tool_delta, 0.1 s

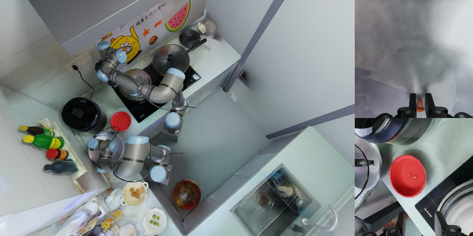R -478 1233 595, -5 88 -47, 10 47 87, 40. L -586 1553 157, 1 100 0, 12 0 99, 14. Camera 1582, 0 96 27, 100 0 0

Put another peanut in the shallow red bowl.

R500500500500500500501 L500500509500500500501
